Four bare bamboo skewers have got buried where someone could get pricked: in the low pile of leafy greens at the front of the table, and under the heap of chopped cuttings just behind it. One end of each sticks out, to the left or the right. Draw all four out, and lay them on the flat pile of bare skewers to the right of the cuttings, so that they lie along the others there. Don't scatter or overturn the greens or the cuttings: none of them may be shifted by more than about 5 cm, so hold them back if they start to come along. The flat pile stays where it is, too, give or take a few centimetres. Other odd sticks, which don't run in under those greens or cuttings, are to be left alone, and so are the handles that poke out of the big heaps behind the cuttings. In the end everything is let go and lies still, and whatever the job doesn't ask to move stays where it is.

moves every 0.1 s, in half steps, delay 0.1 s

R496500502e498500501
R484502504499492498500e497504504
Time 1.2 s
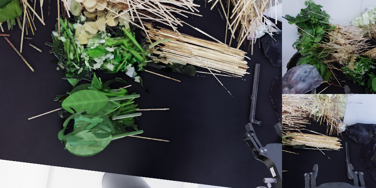C605 R611644229502559581600502496071e605557110 L453615262544558569583503444070e462560146

R464504509500484496500e492508506
R448506513500478496500e488512511
R434510516500472496500e485514514
R422512515499466494500e482518518
R413516511497462490500e479520520
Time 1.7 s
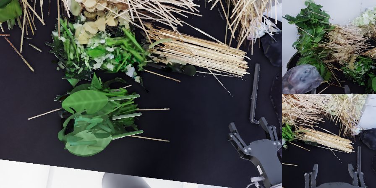C605 R599646231489560579599497516071e603559113 L453615262544558569583503444070e462560146

R407520507494458489500e478520523
R403526503493456490500e475522526
R404530498492454488500e474524529
R410534490490454485500e473522530
R418534484489454483500e474522532
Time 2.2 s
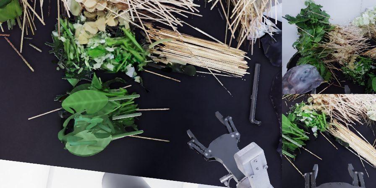C605 R575654230466568565583489555071e597565119 L453615262544558569583503444070e462560146

R425536480486454482500e473520534
R436536477484456481500e473520534
R448534477483458480500e474518536
R463530476485460479500e475516535
R474526480485464479500e476514532
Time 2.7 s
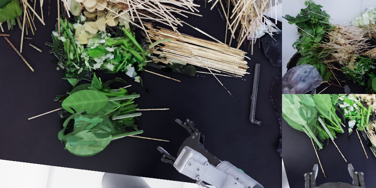C605 R559664222459583537550487585071e590569127 L453615262544558569583503444070e462560146

R484522481485470479500e478512532
R493516486485474481500e479510529
R498512488488478481500e482508527
R503508492489482483500e485506523
R503506494491486487500e486506521
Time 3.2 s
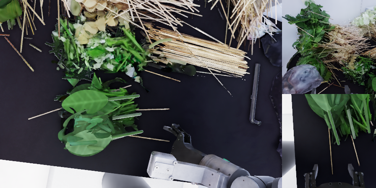C605 R558669216470594515524492597071e585572133 L453615262544558569583503444070e462560146

R504502500494490489500e490504516
R500500500496494493500e494502510
Re498502505
hold
hold
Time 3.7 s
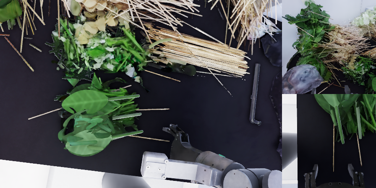C605 R559670215476597510518495598071e584573136 L453615262544558569583503444070e462560146

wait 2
R498504501498500501495
R495508503498500501495
R496506505498500501494e532512510
R494506505498500501494e542514512
R503510505499496498494
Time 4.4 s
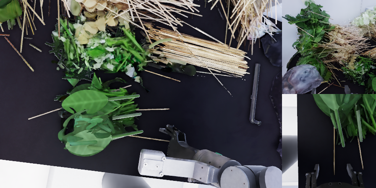C605 R557671215474596508518497598064e586574138 L453615262544558569583503444070e462560146

R497508506500498500494
R494508505498500501494
R491508505498500501494e537510519
R492506506498500501494e547512521
R505510506499496498494
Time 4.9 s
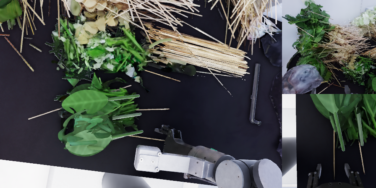C605 R555673216474596506518499598054e591576141 L453615262544558569583503444070e462560146

R499508507499498498494
R494508505500500500494
R492508506498500501494e529508521
R494508505498500501494e538508525
R504508507501496497494
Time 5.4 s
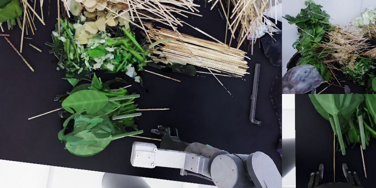C605 R554675217473596504518501598044e596577145 L453615262544558569583503444070e462560146

R502506504500498500494
R501504502500500500494
R501504502502500499494e521502510
R501506502502500499494e524502512
R505506502501498497494
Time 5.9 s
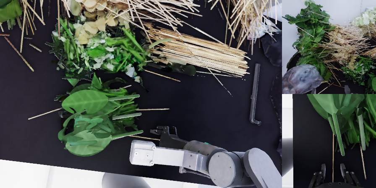C605 R554677217473596504517501598034e600578148 L453615262544558569583503444070e462560146

R503506501500500500494
R501504502500500500494
R501504502500500500494
R500504504500500500494e517502511
R499506503500500500494e520502512
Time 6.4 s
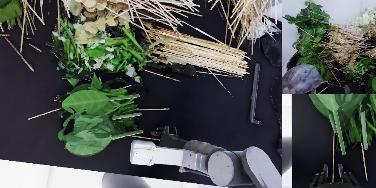C605 R554678217474596504517501599024e602578149 L453615262544558569583503444070e462560146

R505506502502498499495
R503506501
R500506500
R501504502
R499504503
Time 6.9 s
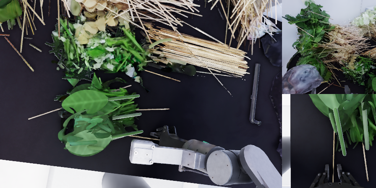C605 R554679217474596504516501599019e604578151 L453615262544558569583503444070e462560146

R498506501
R500500500
R500500500
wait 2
R500502500500500500495
R500504500500500500495
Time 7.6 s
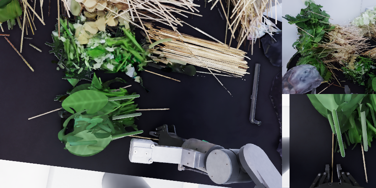C605 R554680218474596504516500599017e604579152 L453615262544558569583503444070e462560146

R500504500500500500494
R499504498500500500495
R501506497500500500495
R501506497500500500495e515500508
R501504497500500500495e515500508
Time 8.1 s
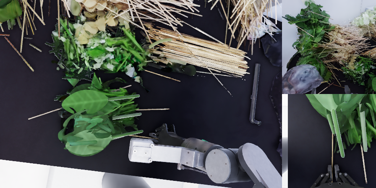C605 R554680218473596505517500599005e604579152 L453615262544558569583503444070e462560146

R504504498
R504502498
R504502498
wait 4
L512508494498504501460
L526516484497508504460
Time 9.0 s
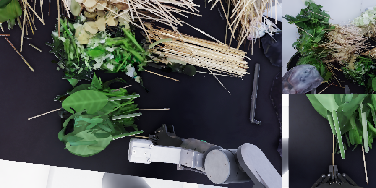C605 R553680218473596505516500599001e605579153 L454615262544558569583503444065e462560146

L555532467495516507460
L576546456493522508460
L591552449490526507472e494480480
L593554445488528508489e491480482
L594556442489530510500
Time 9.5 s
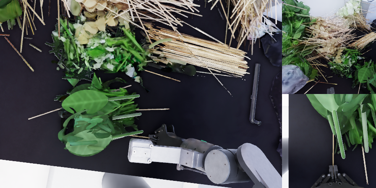C605 R553680218473596505516500599001e605579153 L470625253551565557572505430000e463557142

L596554446491530509500
L598552445491530509500
L598552445489528510500
L596552446489528510500
L596552446490528507500
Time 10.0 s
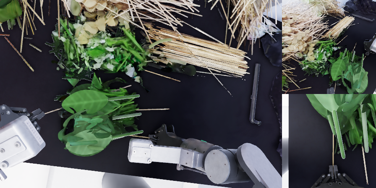C605 R553680218473596505516500599001e605579153 L493640239555575536550505414000e463556141

L598550450490528507500
L595552449491528509500
L590556456494524505500
L582560462495516503500
L560552473496508502500
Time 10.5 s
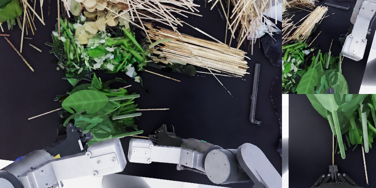C605 R553680218473596505516500599001e605579153 L515654226555581518529501404000e465560144

L544544482
L525528492
L516514496
L507504501
L504502500
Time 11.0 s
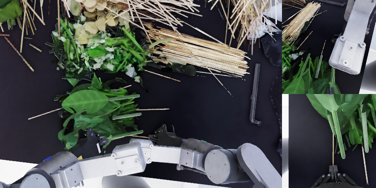C605 R553680218473596505516500599001e605579153 L523662222555582515527500404000e469563146

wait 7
L500502500
L500506500
L500508500
L500510500
L500510500
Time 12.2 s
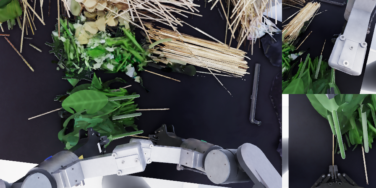C605 R553680218473596505516500599001e605579153 L523663222555582515527500404000e469564146

L500508500
L500510500
L499510498
L500500500
L500500500
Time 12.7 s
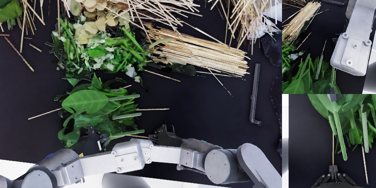C605 R553680218473596505516500599001e605579153 L523665223556582516527501404000e470564147

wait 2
L498502496
L498502496
R512500498
R521496496498500496500
R546496492502502495500
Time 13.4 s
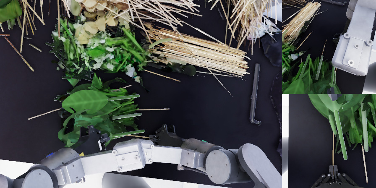C605 R555680218474596504516500599001e606578152 L524664223556582516527500404000e470564148

R561494491506502495500
R577498487506502495500
R577500487507500496500
R566500488505500497500
R565500487
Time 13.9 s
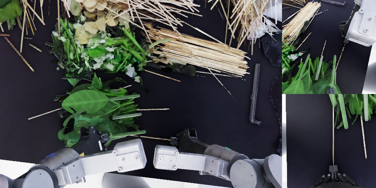C605 R570679216477597509516495598001e615576146 L524664223556582516527500404000e470564148

R570500487
R579500488
R550500492
R542498494
R543498491
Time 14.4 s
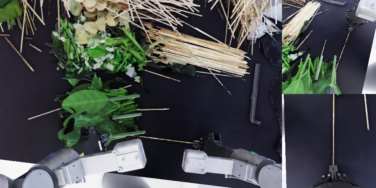C605 R585680213478597509517494598001e623573142 L524665223556582515527500404000e470564148

R550500492
R539498493
R529498496
R521498498
R515500499
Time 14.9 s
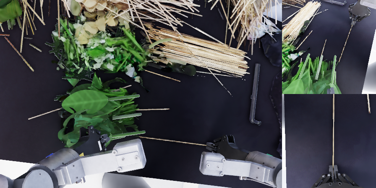C605 R594680211478597509517494598001e627570140 L524665223556582515527500404000e470564147

R514500497
R514500497
R512500498
R511498499
R510498497
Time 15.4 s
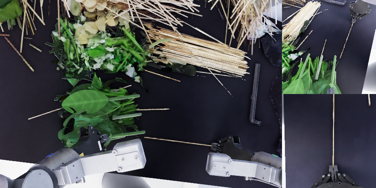C605 R598680211478597510517494598001e629569140 L524665223555582515527500404000e470564147

R510498497
R504498500
hold
hold
hold
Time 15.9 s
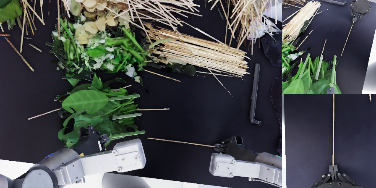C605 R600679210478597509517494598001e630569140 L524665223555582515527500404000e470564147

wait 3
R506496508501504502500 L500498500
R514490515 L500496500
R532478531502508499500 L501494502
R543468545502514499500 L502490504
R549464560503514501500 L502490508
R548466563503512501500 L503490510502502499500
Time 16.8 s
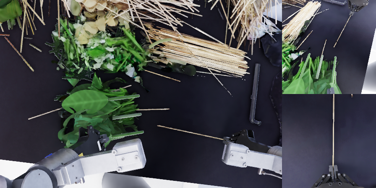C605 R605675217477597512524494597001e631569141 L523664223555582515527500404000e469564147

R536474574504508498500 L503490514
R522484578 L504488521
R506490587504498500500 L503488523
R499494590506496499500 L504488525501502497500
R495496590506494499500 L504492525
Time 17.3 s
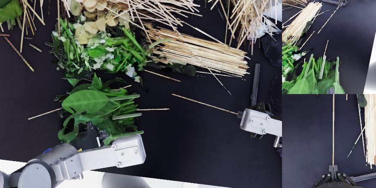C605 R612670235478596515528491596001e632571152 L523662226555582515526500403000e469565149

R493494591506494499500 L502496526502502499500
R496494592505494497500 L501500524
R496494592505494497500 L503500523
R495496590505494497500 L504500521
R495496590505494497500 L504500516
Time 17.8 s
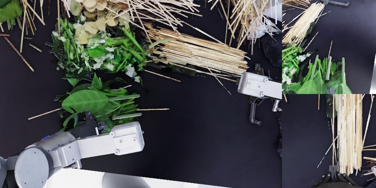C605 R611670256478596518523487596001e628573170 L522662231555582514525500403000e468567152

R495506577505496497500 L505498513
R496516563504496498500 L506498511
R497530533 L505498509
R500534518 L504498507
R500526504 L505496506
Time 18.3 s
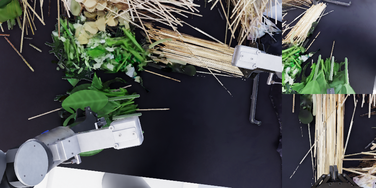C605 R610674271479595521520483597001e623571186 L522663233555582514525500403000e469568154

R499514503 L505496506
R499506503 L505496506
L505496504
L504498503
hold
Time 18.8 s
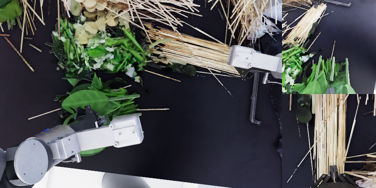C605 R610677271479596520520484597001e622571189 L522662234556582515525500403000e469568155

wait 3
R500500500502500499511
R500500500502500499511
R501500497500500500508
R503500496
hold
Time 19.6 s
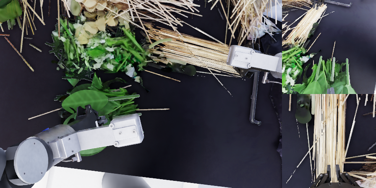C605 R610677271479595521519483597011e622571189 L522662234556582515525500403000e469568155

hold
hold
R500490500
R500478500
R494462497
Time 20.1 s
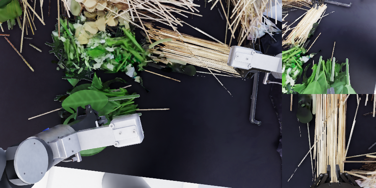C605 R610676271479596521519483597011e622571187 L522662234556582515525500403000e469568155

R486454489498498501500
R459468472496494502507
R439482460496492502507
R419500443492488502505
R409510437490488503500
